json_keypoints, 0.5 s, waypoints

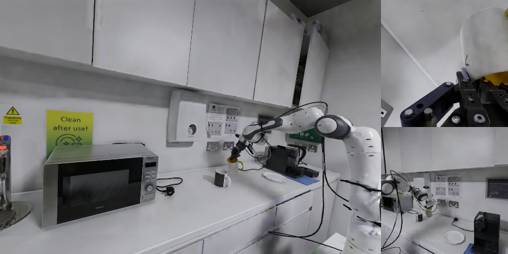R 723 76 164, 40 25 -88, -85 46 -25, 9. Camera -132 960 489, 86 -50 -9, -49 -87 10
{"arm": {"points": [675.2, 46.4, 269.7, 735.5, 69.6, 167.5, 710.6, 83.0, 160.1]}}

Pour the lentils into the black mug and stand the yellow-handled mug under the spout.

{"arm": {"points": [676.3, 47.5, 272.8, 732.2, 72.5, 169.1, 715.3, 81.8, 164.1]}}
